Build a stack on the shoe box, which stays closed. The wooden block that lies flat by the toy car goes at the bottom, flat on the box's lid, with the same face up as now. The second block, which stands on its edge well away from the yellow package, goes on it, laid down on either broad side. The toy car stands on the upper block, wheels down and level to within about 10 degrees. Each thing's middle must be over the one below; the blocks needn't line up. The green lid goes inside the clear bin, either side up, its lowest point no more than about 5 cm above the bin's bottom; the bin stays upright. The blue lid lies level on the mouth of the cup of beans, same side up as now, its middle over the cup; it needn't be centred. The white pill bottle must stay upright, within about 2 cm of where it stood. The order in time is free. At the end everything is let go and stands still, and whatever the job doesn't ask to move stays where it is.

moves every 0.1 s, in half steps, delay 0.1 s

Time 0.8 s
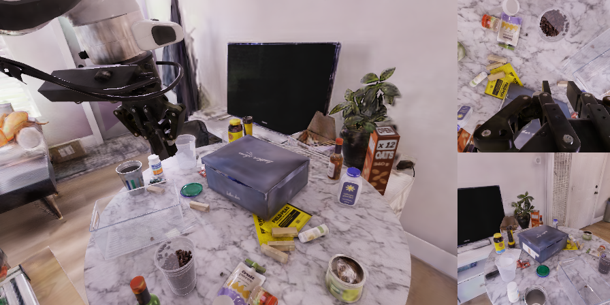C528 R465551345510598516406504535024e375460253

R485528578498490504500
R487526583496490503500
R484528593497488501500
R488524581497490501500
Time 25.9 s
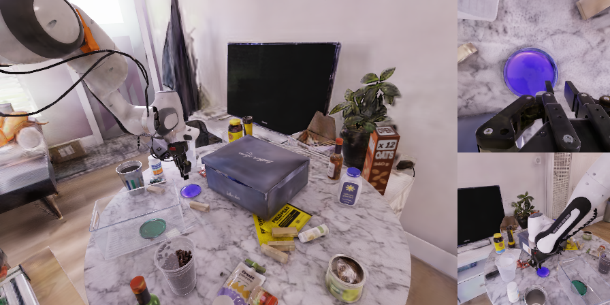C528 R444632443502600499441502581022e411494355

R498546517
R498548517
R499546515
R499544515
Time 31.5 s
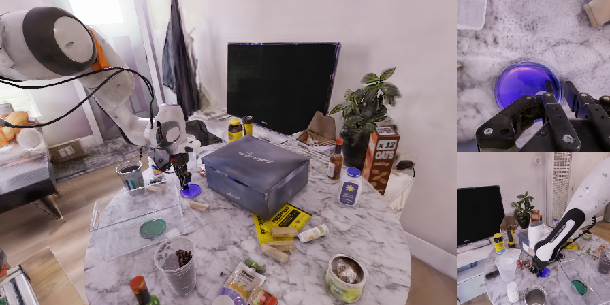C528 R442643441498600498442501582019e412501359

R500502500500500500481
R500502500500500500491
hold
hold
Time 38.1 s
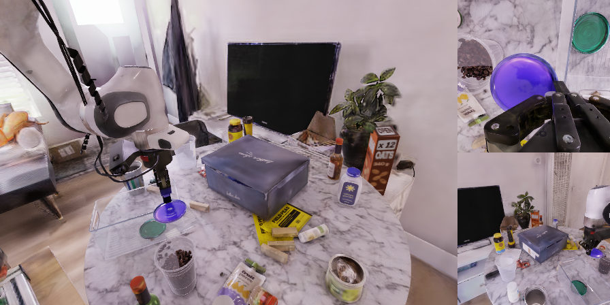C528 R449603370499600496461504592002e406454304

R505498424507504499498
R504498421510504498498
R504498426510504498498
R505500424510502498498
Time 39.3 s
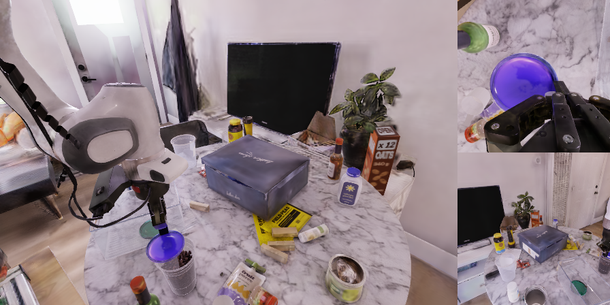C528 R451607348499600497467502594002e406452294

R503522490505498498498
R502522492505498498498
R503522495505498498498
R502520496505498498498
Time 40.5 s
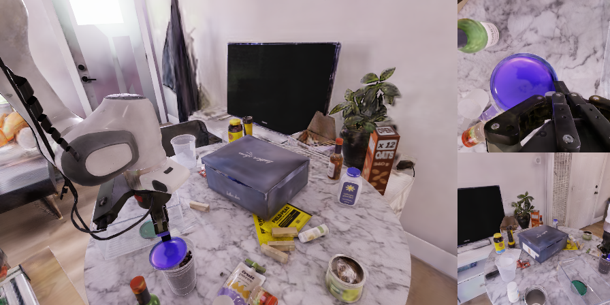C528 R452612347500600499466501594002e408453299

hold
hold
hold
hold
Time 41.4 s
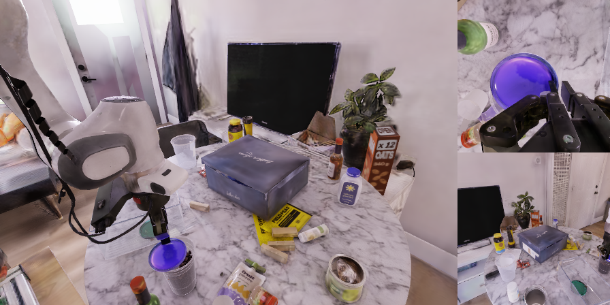C528 R452612347501600499466501594022e408453300

hold
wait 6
R498482499
R498464499
R488450519501506503522
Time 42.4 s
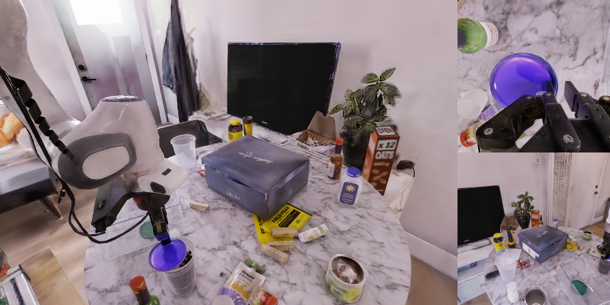C528 R451611347501600500464501593021e407453298

R480440539500512504522
R471448562501518507520
R464462580499520506510
R457476593498522508500
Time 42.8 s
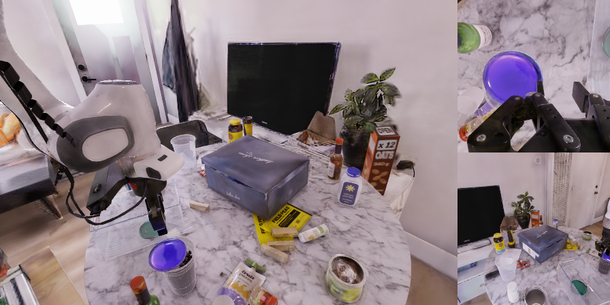C528 R449605352500600501468499595043e405452293

R466490572496518507500
R469496574495520509500
R470502577495522509500
R466502588495524511500
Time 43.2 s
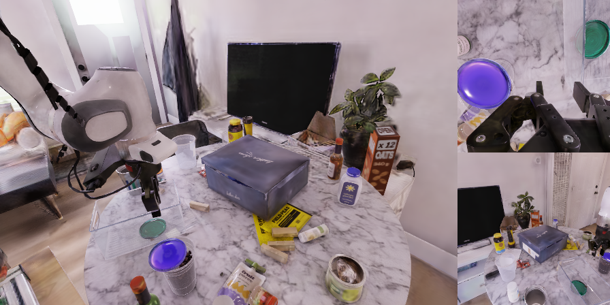C528 R443601364497600503476496597044e403452294

R473506576494520508500
R471508579494520508500
R469508583493522510500
R463506591493524510500
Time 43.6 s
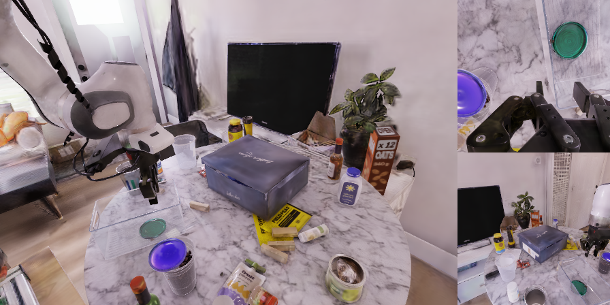C528 R440599374494600503483496598044e403452299

R470508577493520510500
R468510580494520508500
R466510584495522511500
R461510595495524511500
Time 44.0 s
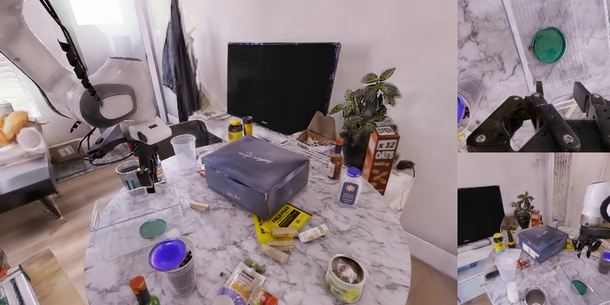C528 R436598385492600504491496599044e403453305

R465512578495520511500
R463516582493520510500
R461520586493520510500
R458522595495522511500
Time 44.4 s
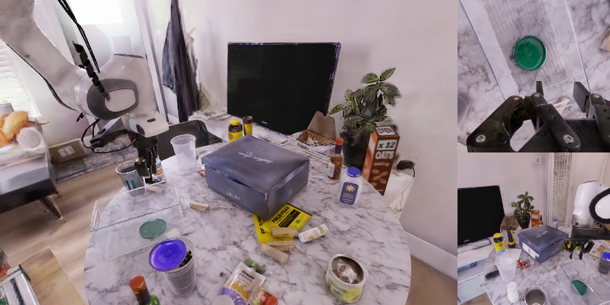C528 R431597395489599505499495600044e403455311

R464524580495520511500
R463532582495520511500
R462538584495522511500
R457542593495524511500
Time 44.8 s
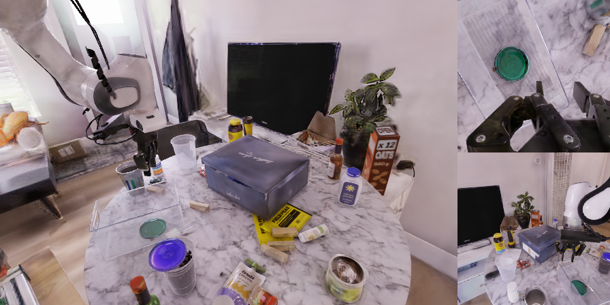C528 R427598406487599506507495600044e403458318

R463540578495520511500
R462550579495520511500
R461558581494522512500
R457564588494524512500
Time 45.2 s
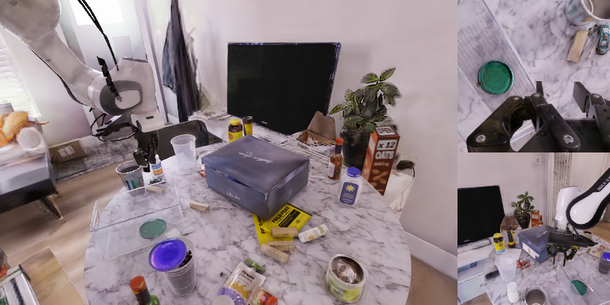C528 R423601418484598507516495599044e403462327

R463558573495520511500
R464568571495520511500
R464576571495520511500
R463586578496524512500
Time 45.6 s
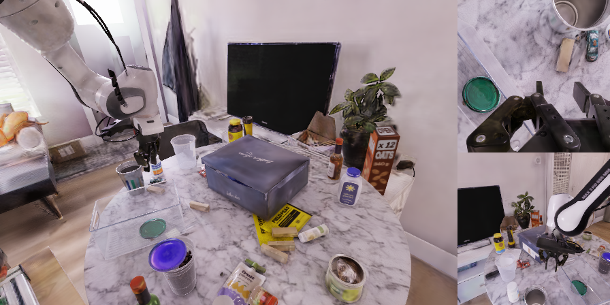C528 R419607427481598508523497597044e403468335

R469576565497520510500
R470586563497522510500
R472590560497522510500
R473590558497522510500
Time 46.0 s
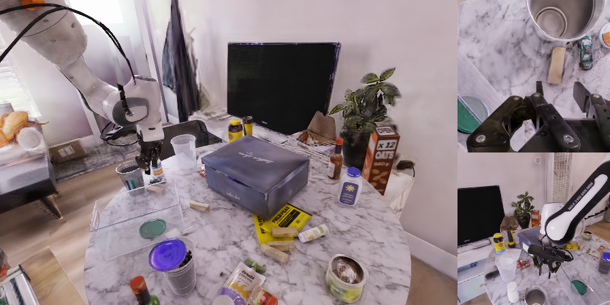C528 R415616434479597508531498595044e403475343

R478576547498518508500
R483572538499514506500
R485566530500512504500
R485562526500510504500
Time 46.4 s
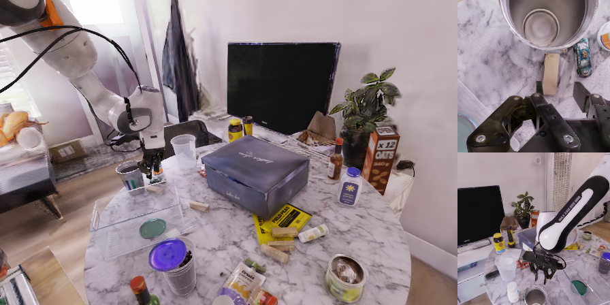C528 R414623438478597509535499594044e404481348

R485554521499510506500
R486550518499510506500
R487546516499508506500
R488546514500508504500
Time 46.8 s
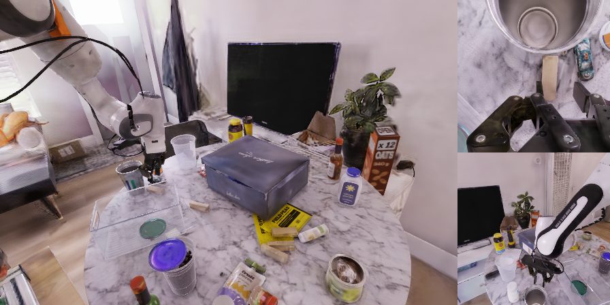C528 R414628439478597509536499593044e404484351

R489540512500508504500
R489540512500508504500
R488540510499508506500
R488540510499508506500
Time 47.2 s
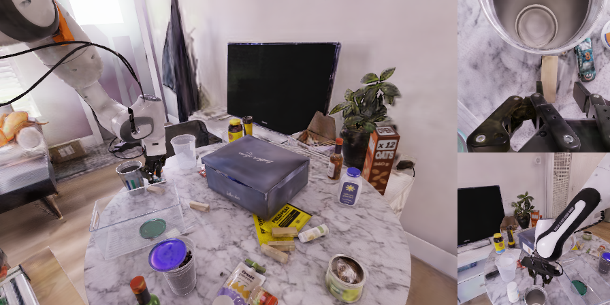C528 R414630440478597509536499593044e404486352

R488538510499506506500
R490534511500506504500
R490530511500506504500
R489528508500506504500
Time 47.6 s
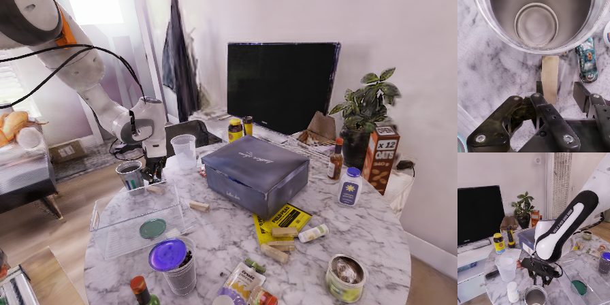C528 R413632440478597509536499593044e404487353

R489526508499506506500
R489526508499506506500
R492524507500506504500
R495518506
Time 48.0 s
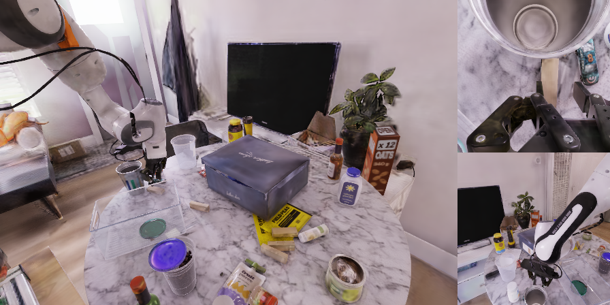C528 R412634440477597509538500593044e405489354

R498510504
hold
R499494502
R500492500
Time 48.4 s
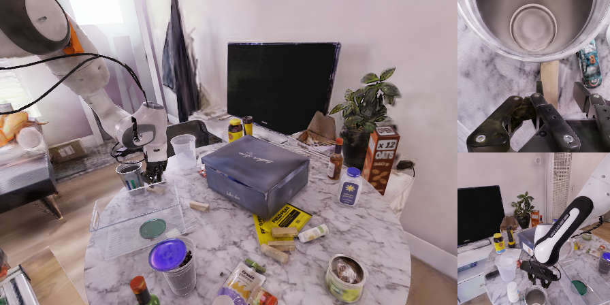C528 R412636441476597510539500592044e405490355

R499494497
R498496495
R498496495
R498496495
R498496495
R498496495
R498496495
R498496495
R498496495
R498496495
R499496493
R499498493
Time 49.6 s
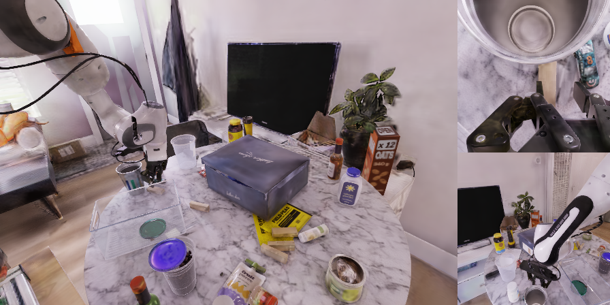C528 R412635441476597510539500592044e405490355

R500498496
hold
hold
hold
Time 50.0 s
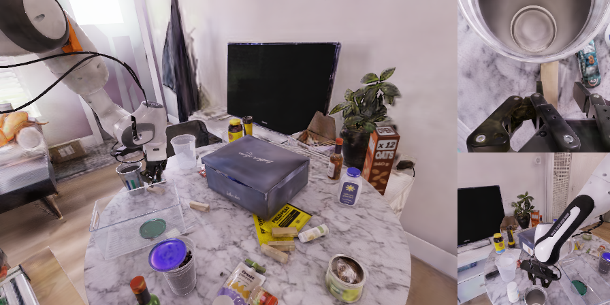C528 R412635441476597510539500592044e405490355

hold
R501508498
R499512497500496500500
R499514497
R501520498
R501524498
R503524499
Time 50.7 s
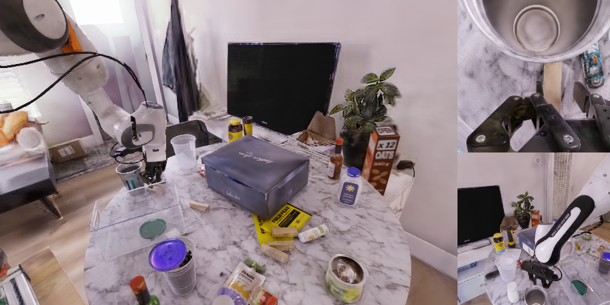C528 R412636439476597509539501592044e405490355

R504528502
R505532503
R504532505
R504532505
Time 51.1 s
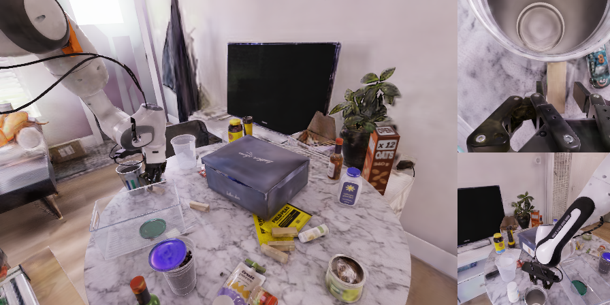C528 R411637438476597509539502592044e405490355

R504532505
R505530507
R505528507
R504524509
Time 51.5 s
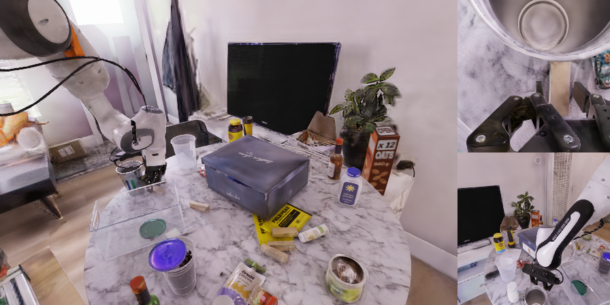C528 R411639438476597508539502592044e405491355

R504520509
R505518512
R505516512
R505516512
R505516512
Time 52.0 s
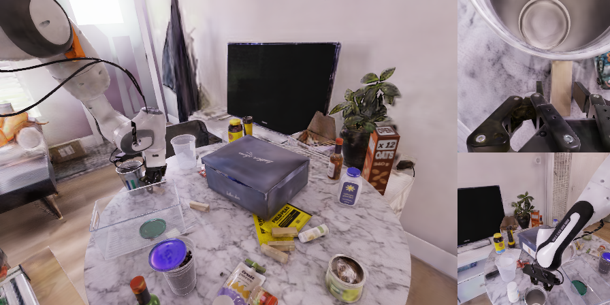C528 R411640438476597508539501592044e405492356

R505516512
R504514511
R502508510
R500504509
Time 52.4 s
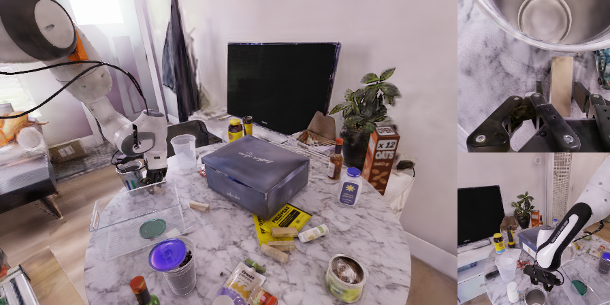C528 R412642438476597509538500593044e406493356

R499500506
R500498504
hold
hold
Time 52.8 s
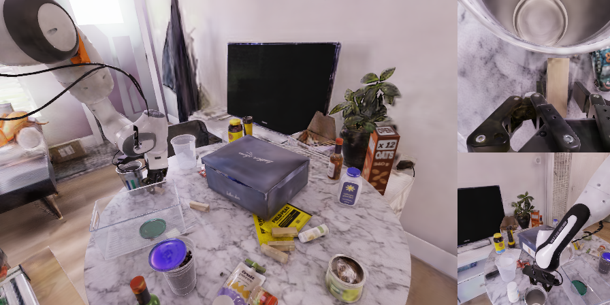C528 R412642439476597510537500593044e406494357

hold
R500498496
R500498496
R500498496
R500498496
R500498496
R500498496
R500498496
R500498496
R500498496
R500498496
R500498496498500499465
R499498497498500499465
R499498497498500499468
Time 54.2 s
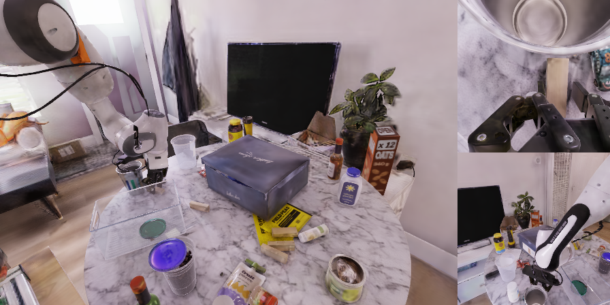C528 R412642439476597510537500593036e406494357

R499498497500500500478
R498498499500500500484
R498498499500500500484
R498498499500500500484
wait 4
R504484493
R511472488
R518450487
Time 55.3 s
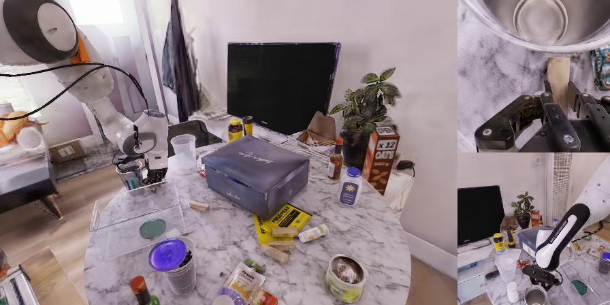C528 R412642439476597510538500593025e406493356

R523430485500496500490
R548414480498484499490
R572406474498472499490
R597398468499460497490
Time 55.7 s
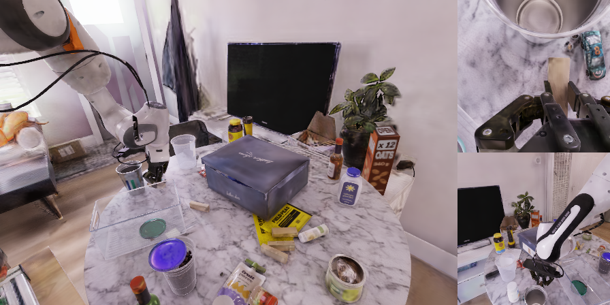C528 R417632437475597508534501594025e407487352

R612396465499454497490
R620396462501450498490
R621398465501448498490
R625404471501448498490
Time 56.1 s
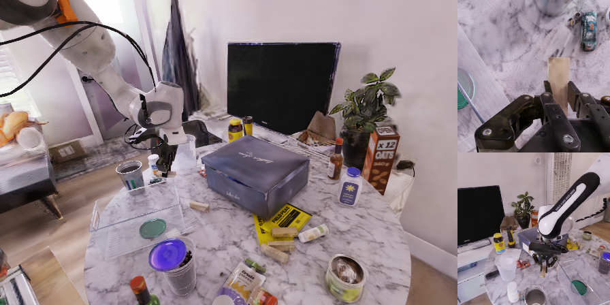C528 R433616432474597502513501599025e412479345

R626410477501448498490
R619430482499452497490
R612446487499456497490
R604460490499460497490
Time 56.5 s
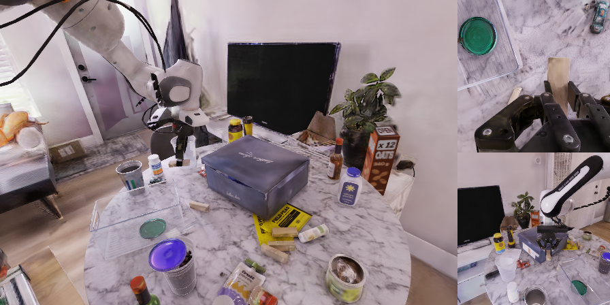C528 R450603426474597496491501600025e417476340

R577478499500470496490
R581486499500472496490
R587492497500470496490
R602492493499466497490
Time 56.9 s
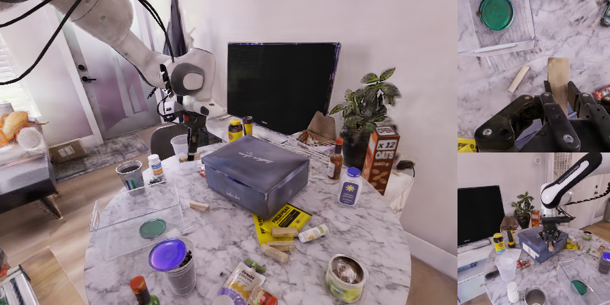C528 R459598424475597493478501597025e420476339

R588498500499472497490
R597504500499472497490
R601510500500470496490
R611512498498466495490
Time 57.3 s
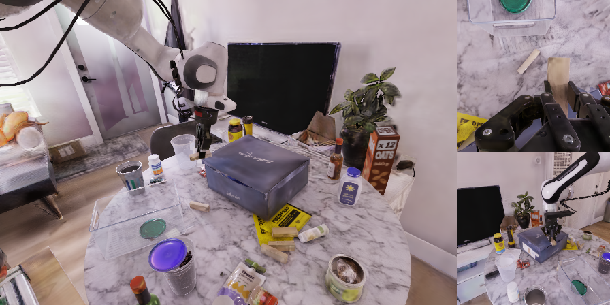C528 R470595421476597490466501594025e424478339

R591514501500472496490
R596518501499472497490
R601522500499470497490
R614526497497466496490
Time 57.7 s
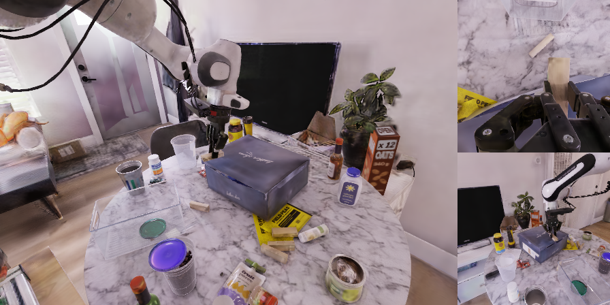C528 R480595418477597488456501590025e428481339

R596526501498472495490
R598530501498472495490
R602532498498470495490
R607532496497468496490
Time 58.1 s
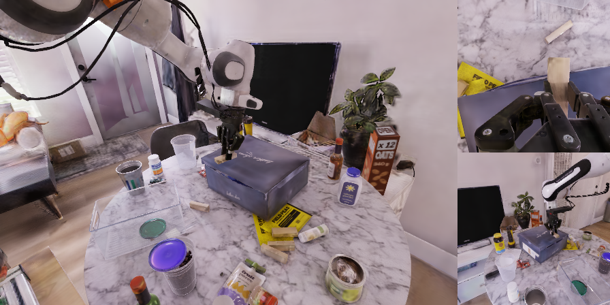C528 R492596416480597485444502583025e433487341

R606540495499470497490
R597546500499474497490
R577546503500478496490
R559550508500484496490
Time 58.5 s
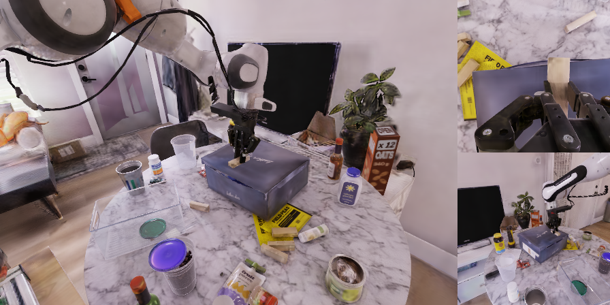C528 R503600413481597482435501576025e438493342

R544548511500488496490
R537546512500492496490
R532536512500494496490
R533534510500494496490
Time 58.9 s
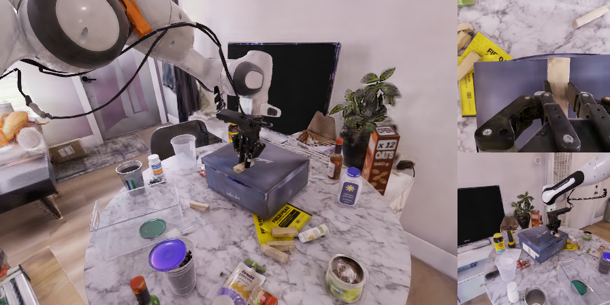C528 R505604413481596482434501575025e440497343

R531534509500494496490
R531534509501494494490
R529530508501494494490
R530530511501494494490
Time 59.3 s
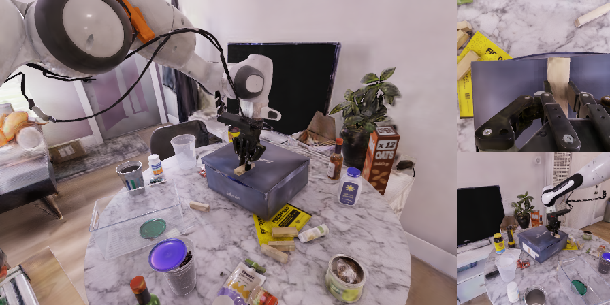C528 R505607413481596481433502575025e440499344

R530530511503494495490
R532532512503494495490
R532532512503494495490
R531528514503494495490
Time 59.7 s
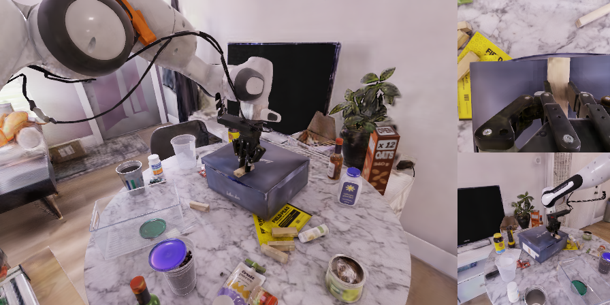C528 R505608413481596480433502574025e440500344

R531524514504494493490
R531522514504494493490
R529520513504494493490
R529520513503494495490
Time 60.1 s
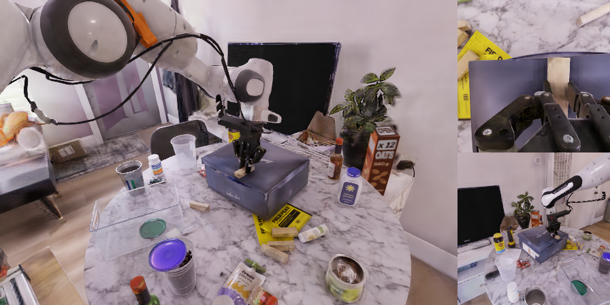C528 R505609413481596480433502574025e441501345

R524518510503496495490
R518514509
R511508505
R503502504
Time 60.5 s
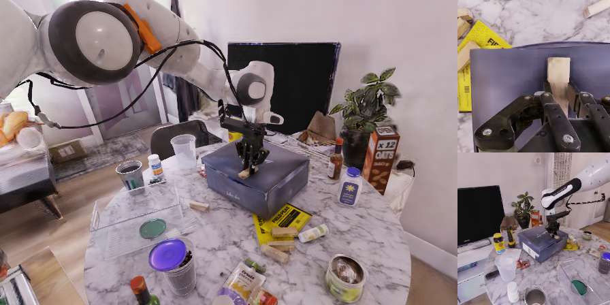C528 R509612414484597481432503573025e442503345

hold
hold
R496498498
R497498496
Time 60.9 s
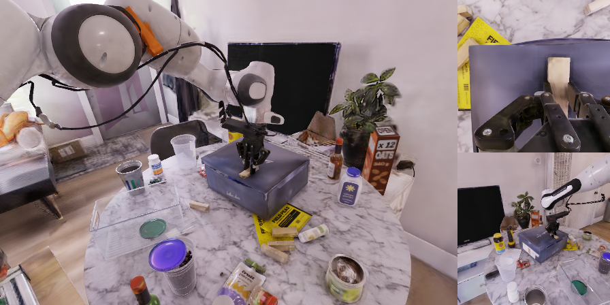C528 R509611415484597482431503573025e442504345

R497498496
R497498496
R497498496
R497498496
R497498496
R497498496
R497498496
R497498496
R497498496
R497498496
R497498496
R497498496
R497498496499500502519
R497498496499500502519
R499498497499500502519
R498498499499500502511
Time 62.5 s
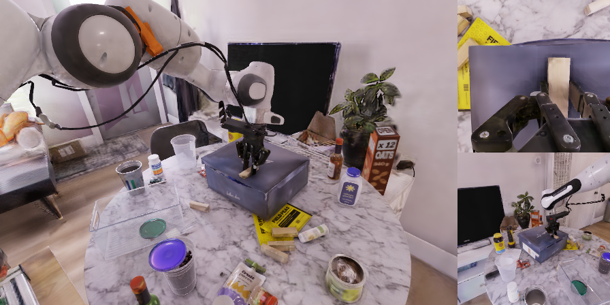C528 R509611415484597481431503573037e442504345

hold
R498498499
hold
hold
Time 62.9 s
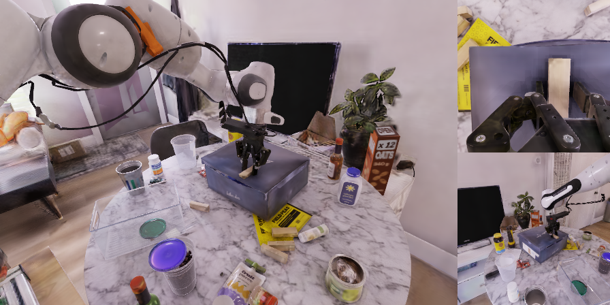C528 R509611414484597481432503573044e442504345

hold
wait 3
R499484502
R496468498
R477458497500496500540
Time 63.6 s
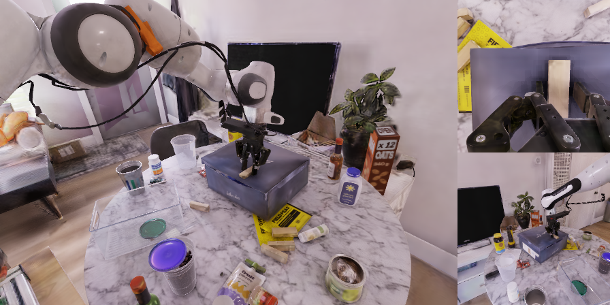C528 R508610414484597481432503573044e442503345

R458454494500492500540
R428470488500486500540
R404486482500480500532
R394498480498478499523
